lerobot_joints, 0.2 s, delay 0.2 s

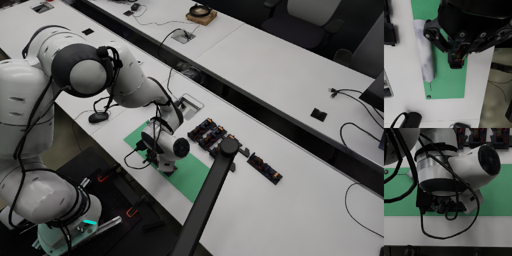R joints 11 34 -17 -140 78 135 12, 380 38 48, -2 58 -82, -100 -1 2, 23. Camera 145 -435 977, 41 39 -82, 69 -73 0
{"j1.pos": 10.6, "j2.pos": 34.2, "j3.pos": -16.6, "j4.pos": -139.9, "j5.pos": 77.7, "j6.pos": 134.7, "j7.pos": 11.8, "grip.pos": 27}

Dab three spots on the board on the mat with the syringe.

{"j1.pos": 9.5, "j2.pos": 34.3, "j3.pos": -15.8, "j4.pos": -139.9, "j5.pos": 77.9, "j6.pos": 135.5, "j7.pos": 10.4, "grip.pos": 75}
